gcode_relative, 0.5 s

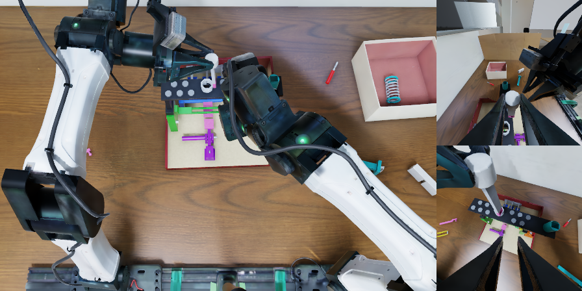R 325 -11 277, 65 24 -72, 35 -94 0, 24. L 377 45 339, -1 -98 -20, -100 0 3, 23. Camera 24 27 900, 32 0 -95, 0 -100 0

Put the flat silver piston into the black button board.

T1 G91 G1 X0.2 Y-0.3 Z0.2 A0.0 B0.0 C0.0 S23.7
T2 G91 G1 X-1.4 Y-1.8 Z0.9 A0.2 B0.4 C-0.2 S0.0
